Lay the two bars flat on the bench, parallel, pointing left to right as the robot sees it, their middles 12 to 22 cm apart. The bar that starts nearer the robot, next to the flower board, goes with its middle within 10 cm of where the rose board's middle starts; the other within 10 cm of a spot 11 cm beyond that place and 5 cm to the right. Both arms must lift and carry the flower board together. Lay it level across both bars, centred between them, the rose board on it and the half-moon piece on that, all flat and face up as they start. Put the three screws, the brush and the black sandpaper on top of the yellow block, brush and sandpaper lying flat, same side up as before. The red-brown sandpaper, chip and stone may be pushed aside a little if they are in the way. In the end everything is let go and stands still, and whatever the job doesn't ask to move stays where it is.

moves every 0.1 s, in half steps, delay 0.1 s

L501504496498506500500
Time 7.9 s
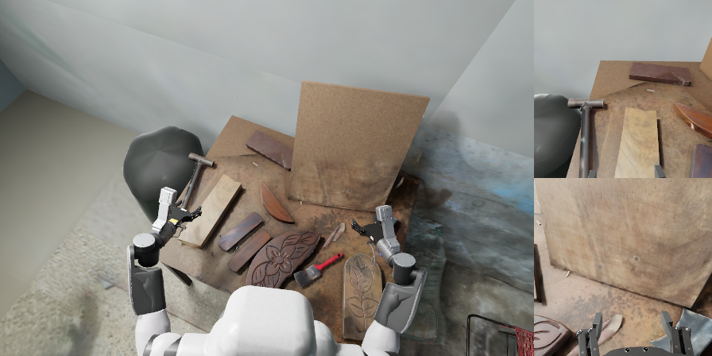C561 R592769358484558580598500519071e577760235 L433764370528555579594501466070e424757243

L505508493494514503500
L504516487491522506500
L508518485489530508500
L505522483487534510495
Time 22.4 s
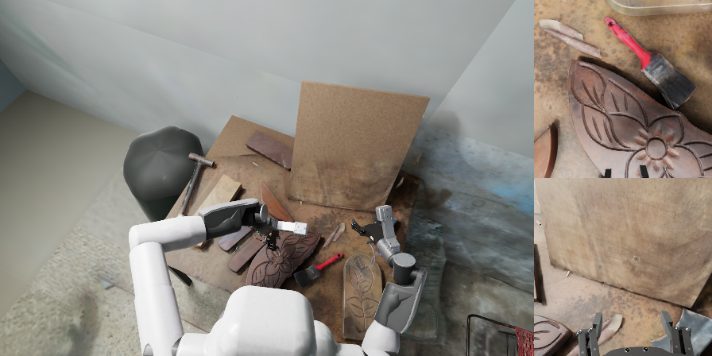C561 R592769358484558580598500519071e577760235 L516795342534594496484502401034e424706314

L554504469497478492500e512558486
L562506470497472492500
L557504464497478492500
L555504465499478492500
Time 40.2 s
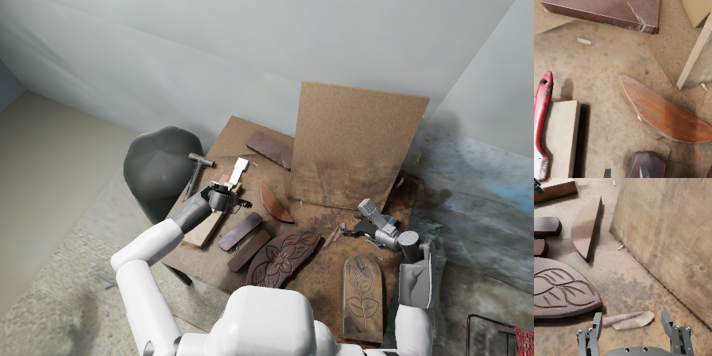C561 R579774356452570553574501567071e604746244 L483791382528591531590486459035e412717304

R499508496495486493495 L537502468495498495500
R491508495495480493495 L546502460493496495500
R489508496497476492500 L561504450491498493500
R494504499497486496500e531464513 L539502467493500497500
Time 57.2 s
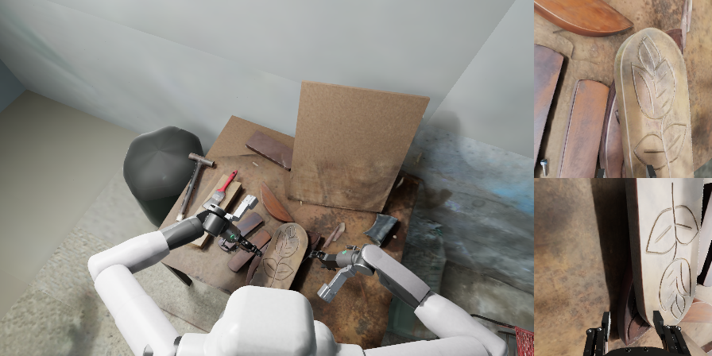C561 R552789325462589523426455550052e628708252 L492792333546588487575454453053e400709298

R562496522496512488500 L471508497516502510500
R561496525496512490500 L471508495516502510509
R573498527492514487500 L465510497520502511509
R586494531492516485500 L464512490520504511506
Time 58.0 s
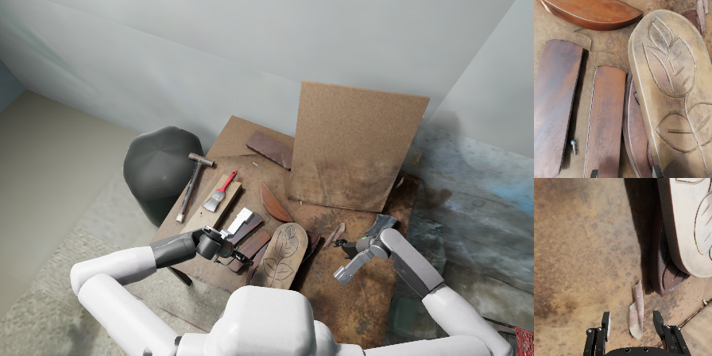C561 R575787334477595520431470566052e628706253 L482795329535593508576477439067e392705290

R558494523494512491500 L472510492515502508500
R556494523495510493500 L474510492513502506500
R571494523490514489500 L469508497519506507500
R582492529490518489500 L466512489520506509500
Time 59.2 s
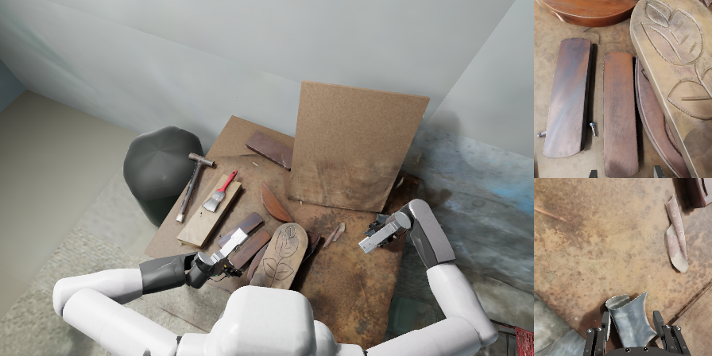C561 R608785347494600507447491585052e624708264 L473798324529591529571499430069e386704280

R549492514493510493500 L493500507
R540496510493508495500 L493500507
R529496503497506494500 L495500505
R527496502497506494500 L496500503
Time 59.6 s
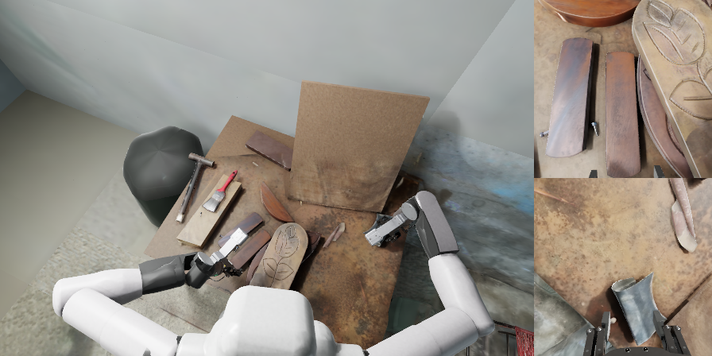C561 R615784350497600503452495587052e623705269 L472798325529591529571500430069e386704280

R527496502495504497500
R527496502495504497500
R527496502497506496500
R524498500497506496500e499478508
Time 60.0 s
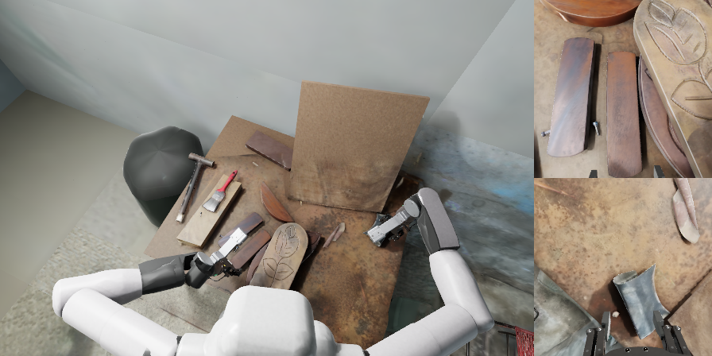C561 R618784351498600502453497588052e622703272 L472798325528591530572500430069e385704280

R524498498495504497500e500476510
R526494500497504494500
R520496501
R515500495
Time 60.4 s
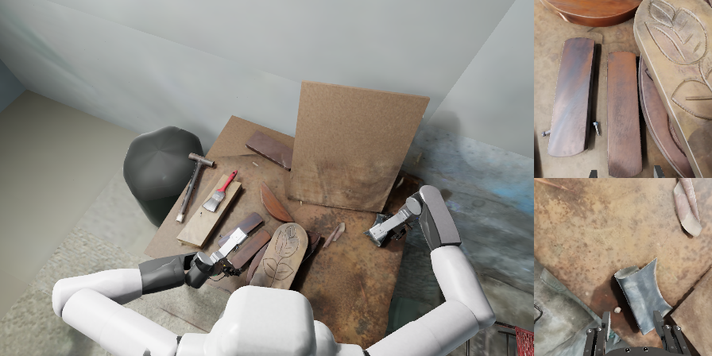C561 R620783352499600501455499589052e622701274 L472798325528591530572500430069e385704280

R514500496
R512500496e500490502
R511500494
R514498496
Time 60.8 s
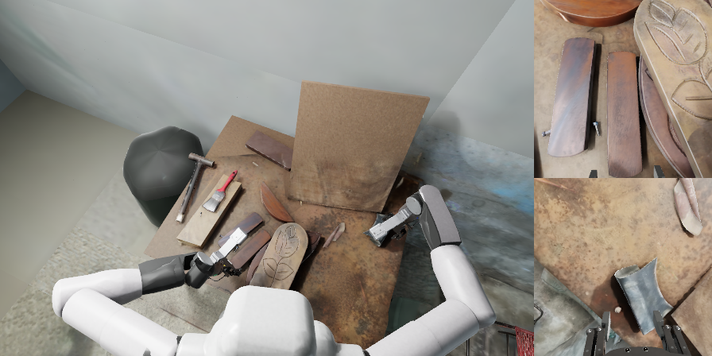C561 R620784352499600501455499589052e622700274 L472798325528591530572500430069e385704280

R510498496
R506500497
hold
hold
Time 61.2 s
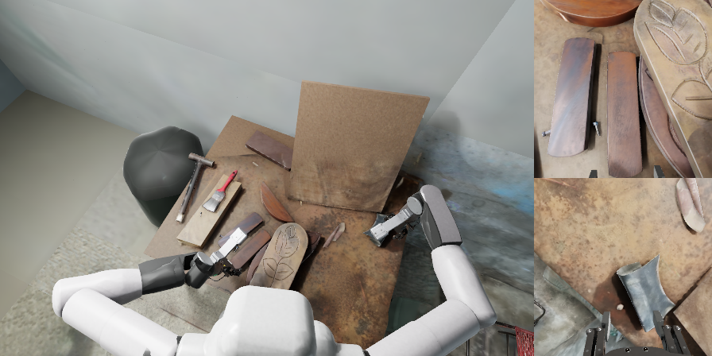C561 R622783351500600500456500590052e622700274 L472798325528591530572500430069e385704280

hold
hold
hold
L505520505
L509540509
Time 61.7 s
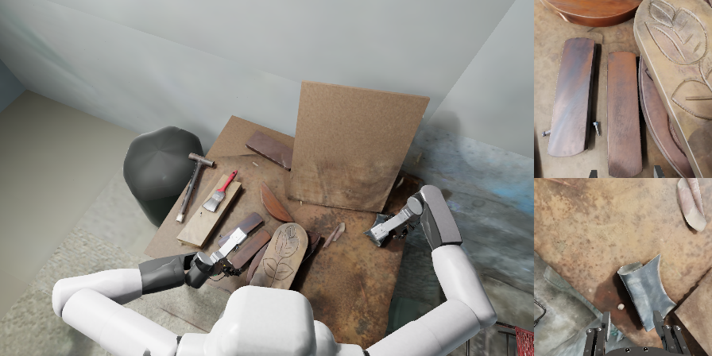C561 R622783351500600500456500590052e622699274 L472799326528591530572501430069e386705280

L513558506
L515564506
L513554504
L510540500
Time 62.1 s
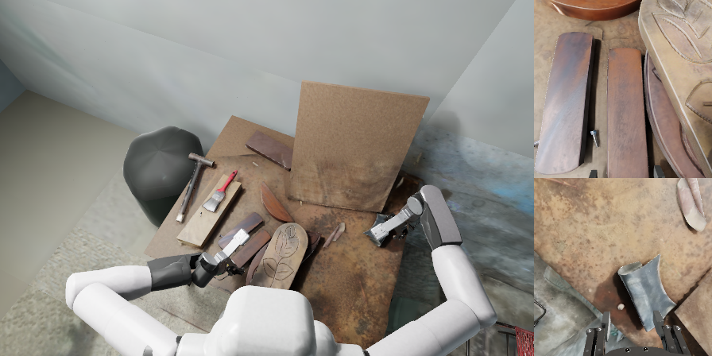C561 R622783351500600500456500590052e622699274 L474809328528591531572501431069e389709284

L506522499
L503508495
L503502495498500500461
L503502495498500500461
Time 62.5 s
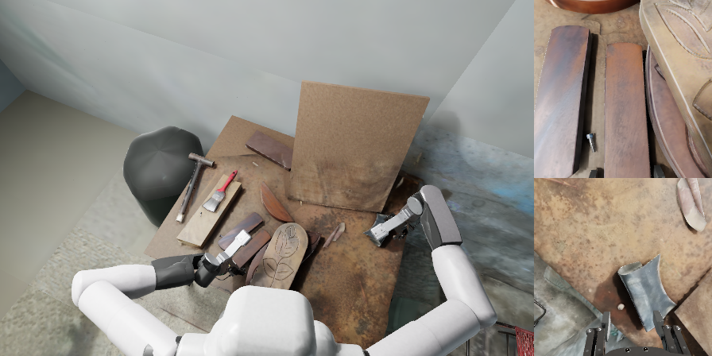C561 R622783351500600500456500590052e622699274 L475813329528591530572501431063e391711286

L504502497500500500473
L502500498500500500480
L502500498500500500479
L502502498500500500479
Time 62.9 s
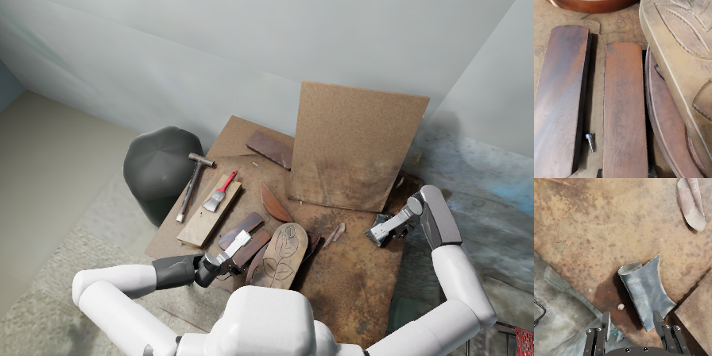C561 R622783351500600500456500590052e622699274 L475813329528591530572501431051e391711286

L502482498
L500464498
L499432504
L499412504e475476472
L501418506e479480473
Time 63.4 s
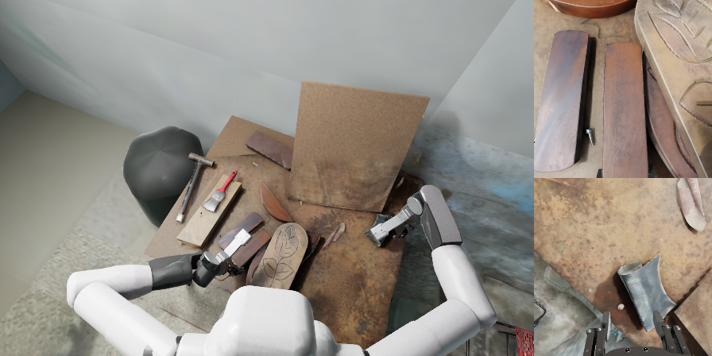C561 R622783351500600500456500590052e622699274 L475804327527592529572500431051e389708284

L501438504
L499466504
L499484508
L499496506
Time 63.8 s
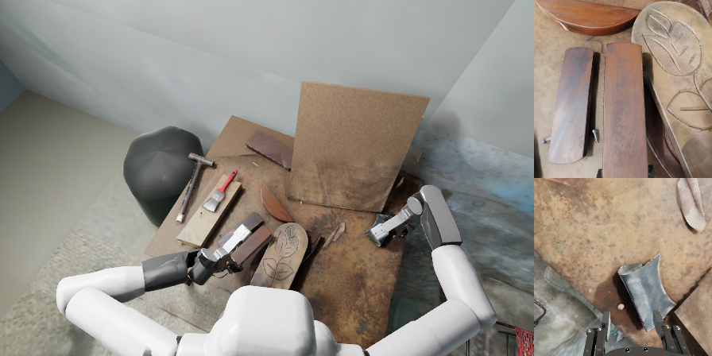C561 R622783351500600500456500590052e622699274 L475795327528591529572500431051e387706281

L499496504
L499496504
L499496504
hold
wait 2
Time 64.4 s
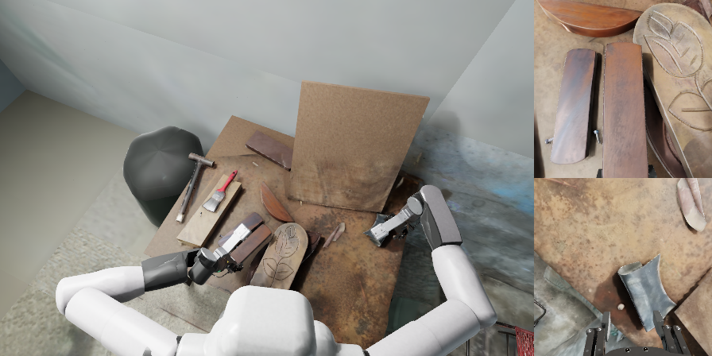C561 R622783351500600500456500590052e622699274 L475794327528591530572501431051e387705281

hold
L512482496500504500490
L521464493500506500490
L546438486500514498490
L566424481500522498490
L574442482504524497490
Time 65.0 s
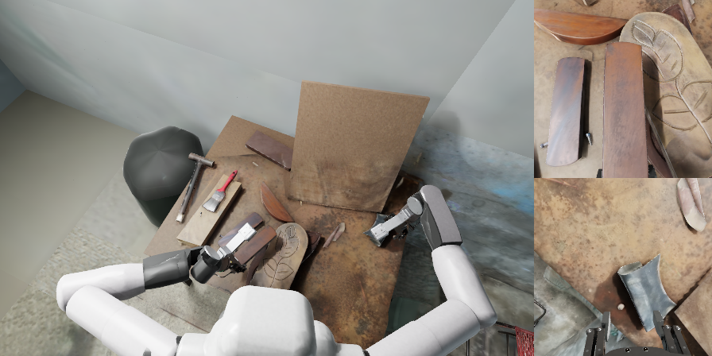C561 R622783351500600500456500590052e622699274 L480786324530592526567499426051e388705283

L572468480504522499490
L571484472500522500490
L550488484500516500490
L546498486500516500490
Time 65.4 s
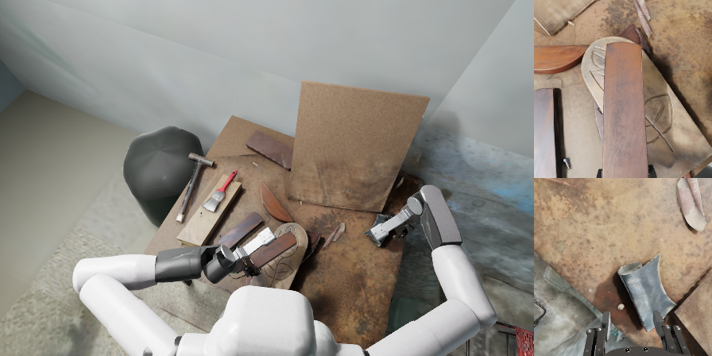C561 R622783351500600500456500590052e622699274 L494779320534591523556500417051e394706292

L558506483500520500490
L571510472500522500490
L547508480500516500490
L547512480498516500490
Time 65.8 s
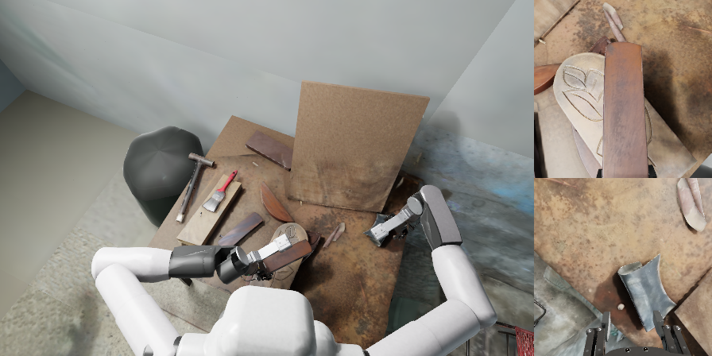C561 R622783351500600500456500590052e622699274 L505780317537591519545501410051e402709300

L557518479498518500490
L570520470498522500490
L545516479498516500490
L545516479500516500490e545496529
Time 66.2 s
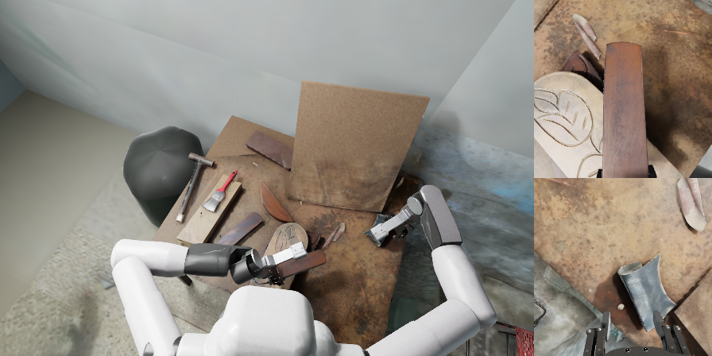C561 R622783351500600500456500590052e622699274 L516782313539591514533500406051e412712306

L555522477500518500490e558494535
L569522475500522500490
L544516485500514502490
L544516483500514502490
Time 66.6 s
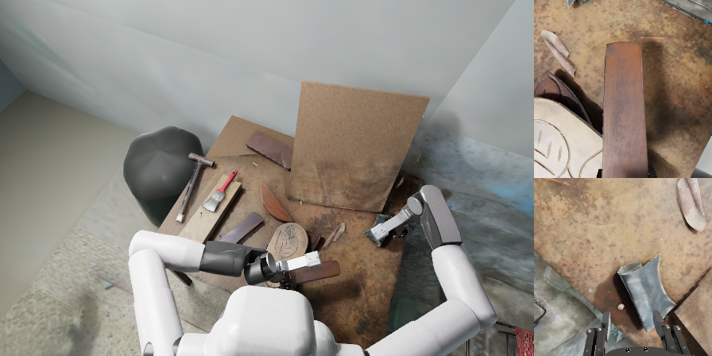C561 R622783351500600500456500590052e622699274 L527786308541591509521500402051e422712312

L557522479500520500490
L566524471498522500490e575492524
L541518479498514502490e554484520
L542518487500514502490
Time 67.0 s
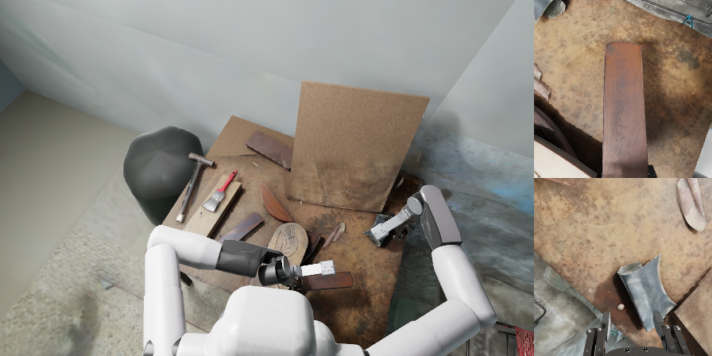C561 R622783351500600500456500590052e622699274 L537789304541591503509500400051e434712315

L556526481500518500490
L567528475500522500490
L544520481500514500490
L536530486500510500490
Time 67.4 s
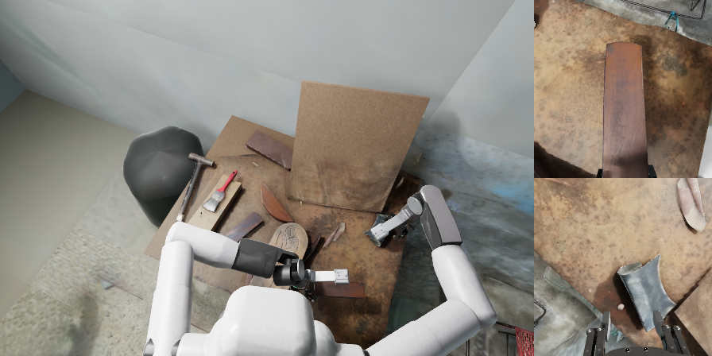C561 R622783351500600500456500590052e622699274 L548793301541591498496500400051e445712317

L542546485500514500490
L543550479500514502490
L526532486500508502490
L511532492
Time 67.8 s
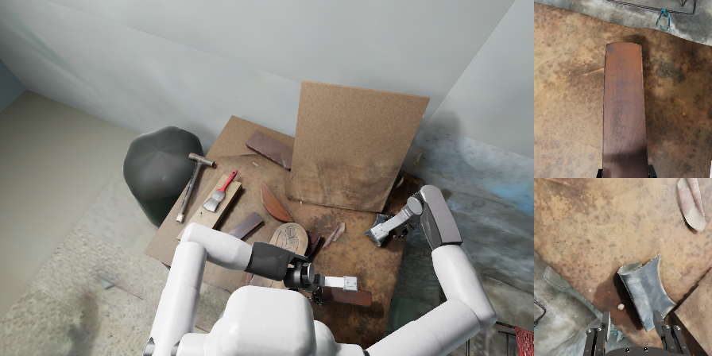C561 R622783351500600500456500590052e622699274 L556800298541591496488501401051e454713317

L504536497
L501538494e500534486
L503530493e498536486
L501524492
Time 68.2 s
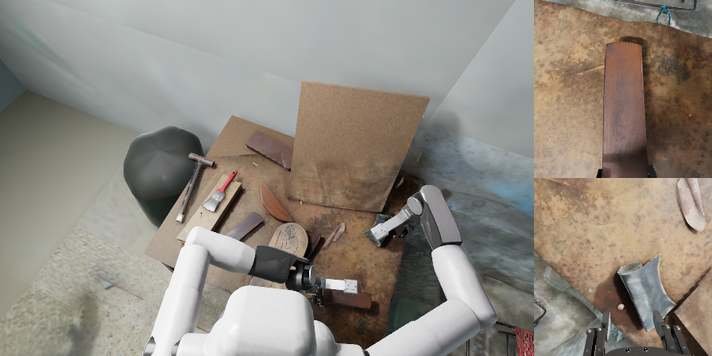C561 R622783351500600500456500590052e622699274 L557807298541591496487502401051e456717315

L500516498
L500514498
L501516496
L501518494e496522490
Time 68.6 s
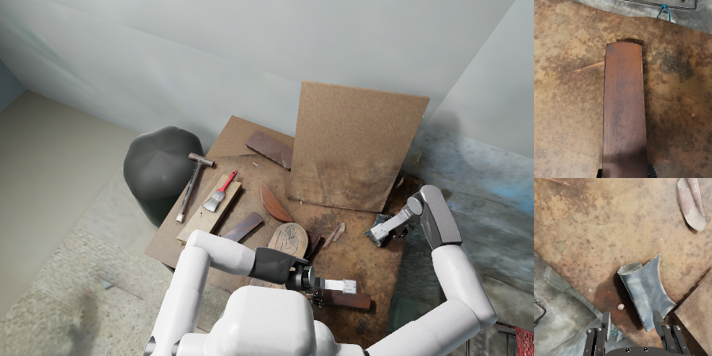C561 R622783351500600500456500590052e622699274 L557810298541591496487501401051e456720314

L501518496e494526489
L499514494
L498508498
L500504498
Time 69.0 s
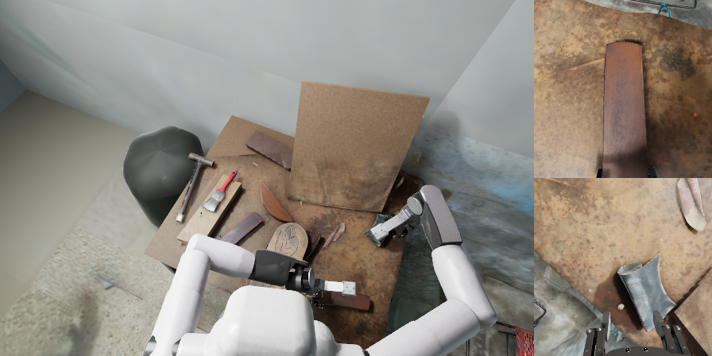C561 R622783351500600500456500590052e622699274 L557812297541591495487501401051e456723312

L500504500498502500519
L500502498498502500519
L500502500500500500516
hold
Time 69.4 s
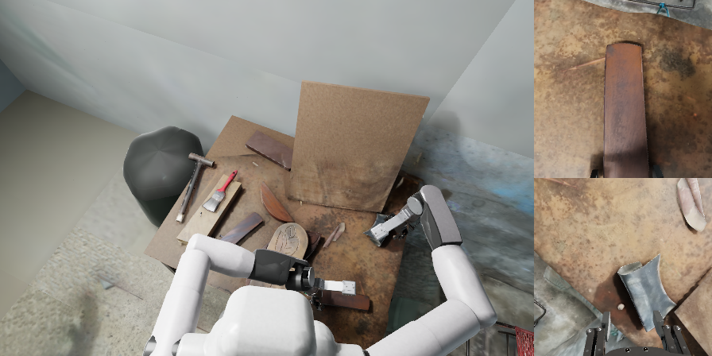C561 R622783351500600500456500590052e622699274 L557812298541591495487500401067e456722312

L499502494
hold
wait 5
L492482501
L486466502
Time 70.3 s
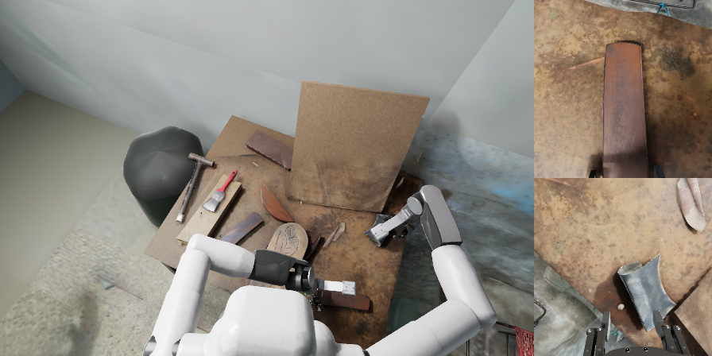C561 R622783351500600500456500590052e622699274 L557812297541591494486500401069e455722313

R482502501 L476446512
R466502501500498502500 L470436513
R462504500e501482504 L474440514502498502500
R450506502502496502500e499480506 L460456515503496504500
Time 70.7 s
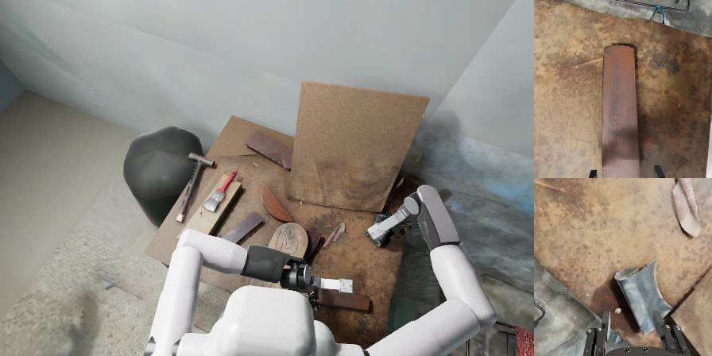C561 R618784351499600500456499590052e622699274 L552802297540591493486499401069e449718315

R438502504504494499500 L442464515503494504500
R424502504504494501500 L432468517503494504500
R450502502 L460478515
R450504502500494500500 L458488513503496504500
